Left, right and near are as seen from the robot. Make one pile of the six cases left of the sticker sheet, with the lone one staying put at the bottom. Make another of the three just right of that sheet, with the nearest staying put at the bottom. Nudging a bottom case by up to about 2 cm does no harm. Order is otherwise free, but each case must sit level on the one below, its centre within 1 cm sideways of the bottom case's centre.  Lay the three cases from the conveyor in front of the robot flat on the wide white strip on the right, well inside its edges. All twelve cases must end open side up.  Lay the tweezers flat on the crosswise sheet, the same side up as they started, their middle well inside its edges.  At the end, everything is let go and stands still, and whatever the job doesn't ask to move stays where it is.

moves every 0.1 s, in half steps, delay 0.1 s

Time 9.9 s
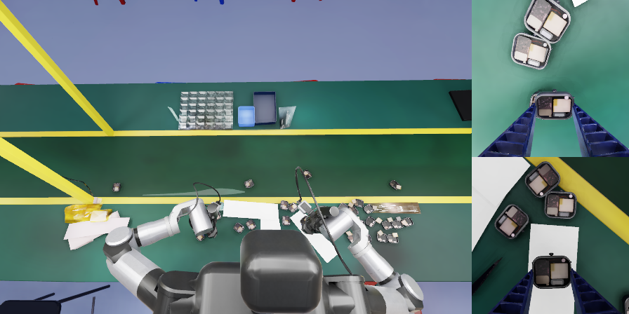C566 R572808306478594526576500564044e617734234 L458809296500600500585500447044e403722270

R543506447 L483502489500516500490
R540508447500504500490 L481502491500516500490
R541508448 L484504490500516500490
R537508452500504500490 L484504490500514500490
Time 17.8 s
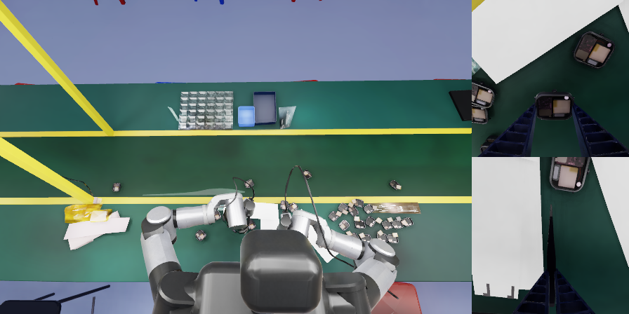C566 R548808283499600500598501518009e606737262 L490808301500600500579500439044e429728288

R464492549501464499493 L454488490
R464494549501464499493e466470570 L456490488500504500490
R464496549501464499493e466464570 L456492491500506500490
R467498555501462499493 L456494491
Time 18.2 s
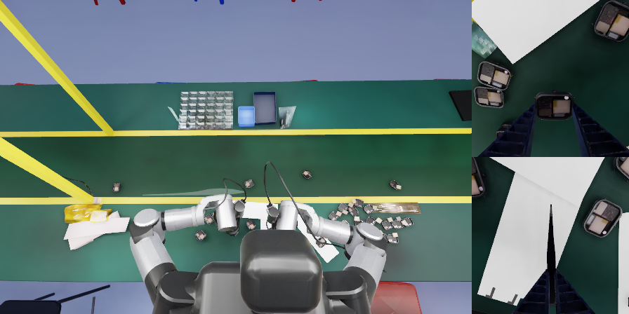C566 R540807293499600500590501544009e598734275 L480806299500600500577500436044e421725285

R464500549500464500493 L454494490500504500490
R464500549501464499493 L454494490
R464500549501464499493e457472545 L454494490500504500490
R463502550500464500493e456470544 L454496490
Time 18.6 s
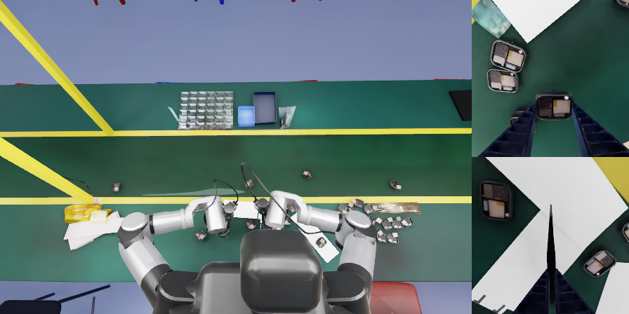C566 R532807302499600500573501568009e589730284 L471805297500600500575500434043e413721281

R469502553501464499493 L454498490500504500490
R466504550501466499493 L454502490500506500490
R464504549501466499493 L454504490
R466506548500466500493 L456506488500504500490
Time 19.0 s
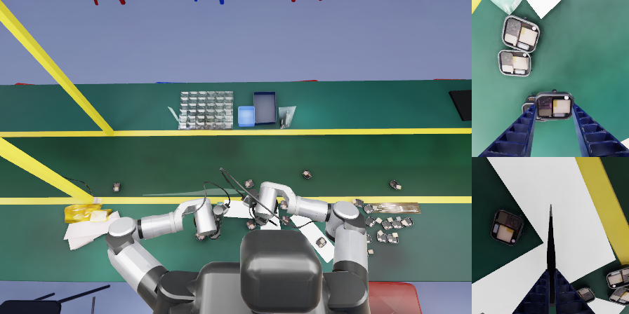C566 R524808313499600500549500587009e579725291 L460805295500600500572500431043e405717276

R470508543500470500493 L459506491
R482506530501480499493 L472504492
R488512522501482499493 L477508495499502501490
R489518517500482500493 L482510496
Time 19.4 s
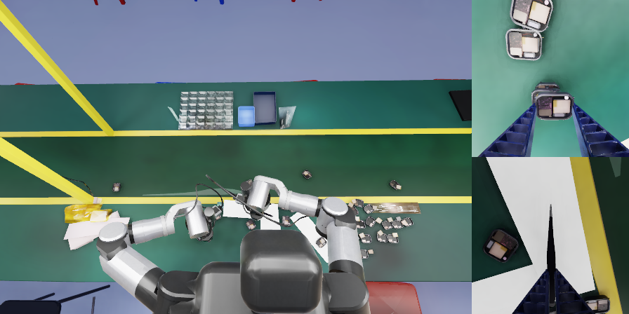C566 R519809319499600500533500594009e572724293 L455806294501600500571500430043e401714272

R490518516500484500493 L479512496501502501490
R493514513500488500493 L482510496
R495510509500492500493 L489506495
R499510504 L494506497
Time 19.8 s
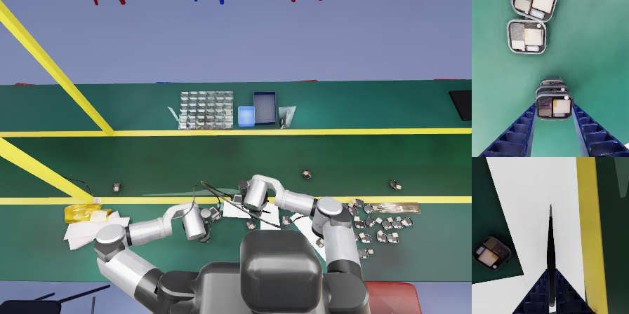C566 R517812322499600500522500597009e569724294 L452808293500600501570500429043e399714271

R500512503 L496508499
R501516501 L496510499
R501516501 L497510500
R501510501 L500506500
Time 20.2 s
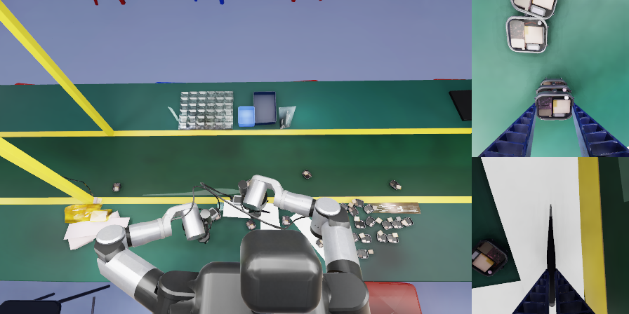C566 R517815322499600500521500598009e567725293 L451810293500600501570500429043e399714270

hold
hold
hold
hold
R501500499500500500540 L499500499500500500517
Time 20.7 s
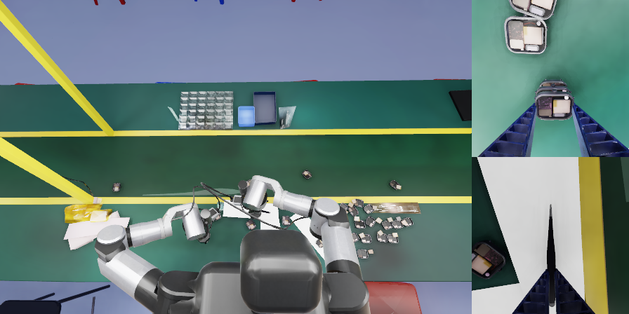C566 R517816323499600500521500598009e567725293 L451810293500600501570500428043e399714270

R501498499500500500540 L499498499500500500517
R500476500500500500540 L499476499500500500515
R500456500500500500529 L500456500
R492460517505508513515 L506464514
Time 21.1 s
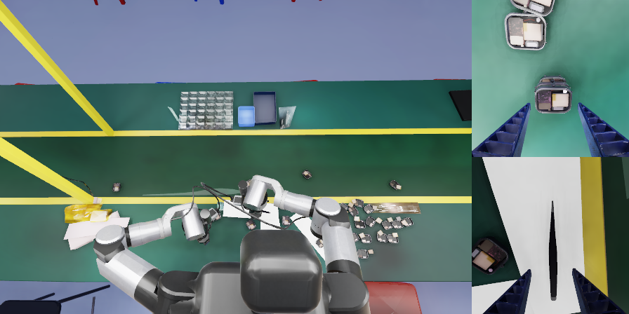C566 R517812322499600500522500598060e570725293 L451806293500600500570500429060e399713271

R489474531508518524506 L511480524
R491486538509524528500 L512490531500502500500
R487490540509522528500 L514494532
R487496540509522528500 L514496532500502500500
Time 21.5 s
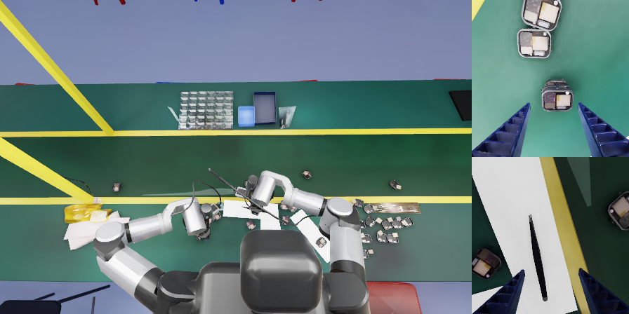C566 R515808330481598507535500594066e578724292 L453804298500600500569500428060e401712273

R488496541512522528500 L515498531
R488498541512522528500 L514500532
R488500541513522527500 L514500532500502500500
R490502543515524525500 L514502532
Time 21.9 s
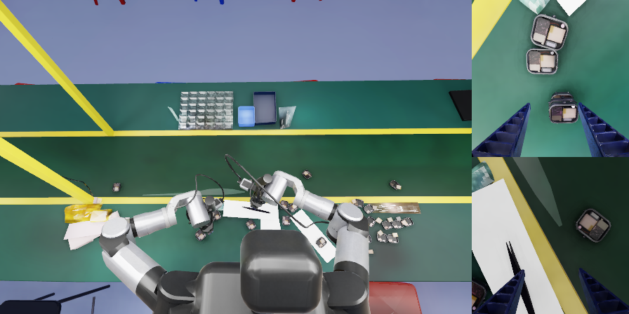C566 R512808338466592519548500587066e584727288 L455804303500600500568500427060e404713277

R490502540515522525500 L515502531500502500500
R490502540516522524500 L512508528
R493504540516522524500 L511516524501502499500
R493502521509512514500 L505512513
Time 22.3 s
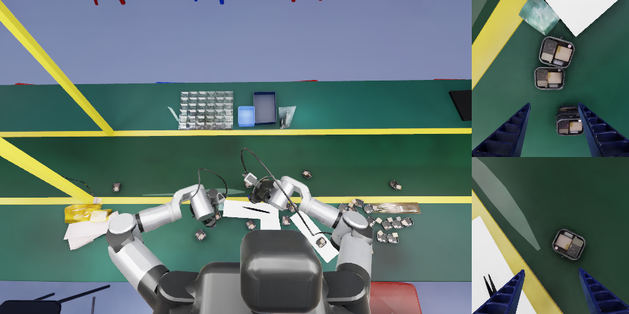C566 R510809347455582536562499578066e588732283 L458805309500600500567500426060e407715280

R496504518509512511500e498526476 L503512508
R494502527513516515500e495530470 L506516508
R495508520509514514500 L506516508
R498504514506508508500 L503510506
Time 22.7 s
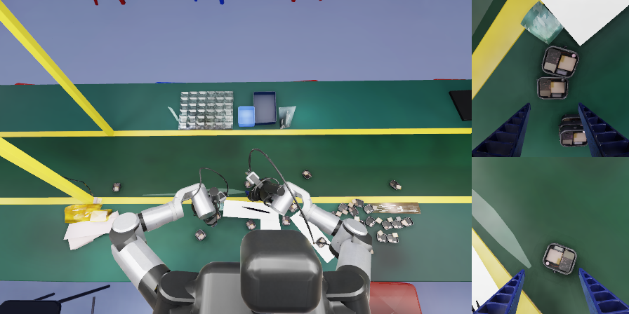C566 R509810351451574547569500572066e588738277 L459808311500600500567500426060e409717281

R499502513506508506500 L502510504500502500500
R499506513507508507500 L501512501
R496508513509508508500 L503512500
R500510511507510507500 L501512499
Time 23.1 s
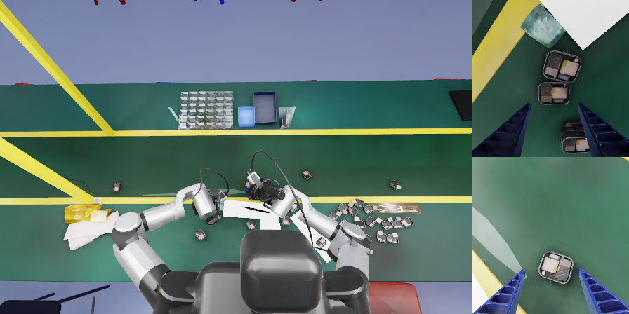C566 R508811354450568554573500568066e587741274 L459810312500600501567500425060e410718281

R499508510506510508500 L501512501
R499506510504508507500 L500510500
R502504507 L500504500
hold
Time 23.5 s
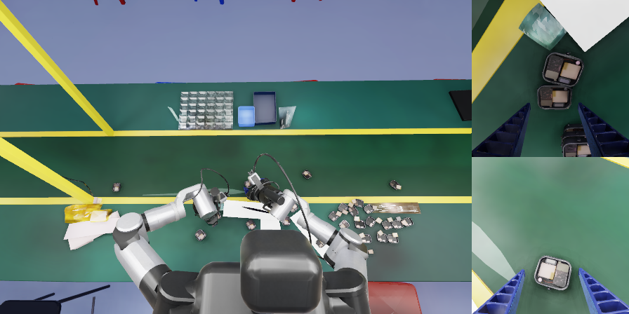C566 R508812356451564559577500564066e585744271 L459812312500600501567500425060e411719281

R503498503
R500496503
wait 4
R500506500 L501508501
R500512500 L501514501
R501516499 L501516499
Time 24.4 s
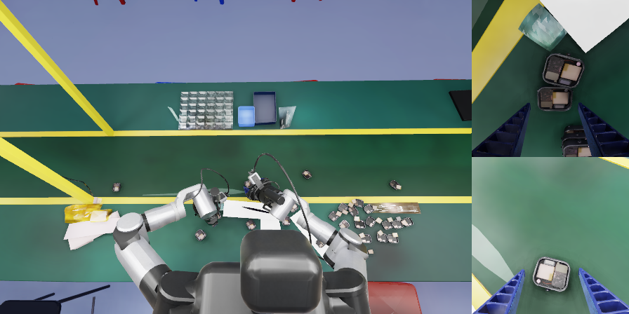C566 R508813357451564559577501564066e585744271 L459813312500600501567500425060e411719281

R500518497 L500514497
R500518497 L501514499
R500516497 L500514500
R501510499 L500508500
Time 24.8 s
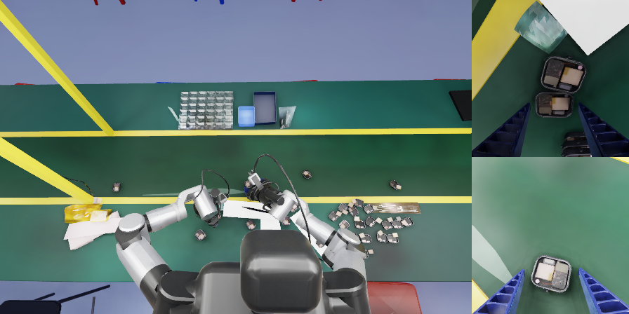C566 R508815357451564559577501563066e584745271 L460816312501600500566500425060e412721281

R500506497
R500504497
R500504497
R500504497
R500504497
hold
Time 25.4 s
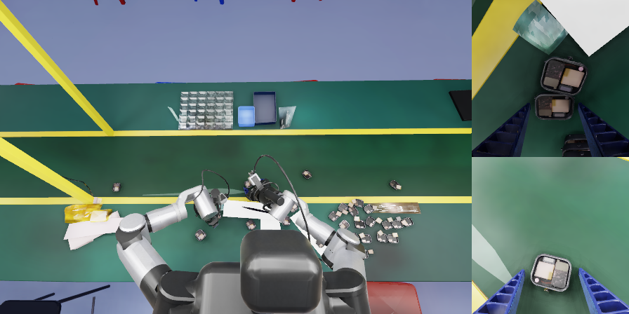C566 R508816357451564559577501564066e583745271 L460816312500600500566500425060e412721281

hold
hold
R500500500500500500460 L500500500500502500460
R500500500500500500460 L500500500500502500460
R500500500500500500460 L500500500500500500460
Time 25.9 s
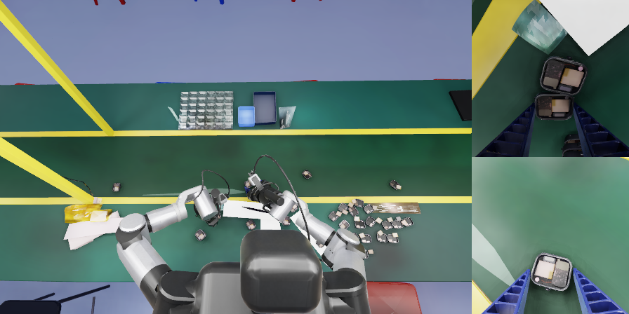C566 R508816356451564559577500564050e583745271 L459817312500600500566500425045e412721281

R500500500500500500460 L500498500500500500460
R500500500500500500460 L500498500500500500460
R500500500500500500460 L500500500500500500460
R500480500 L500480500
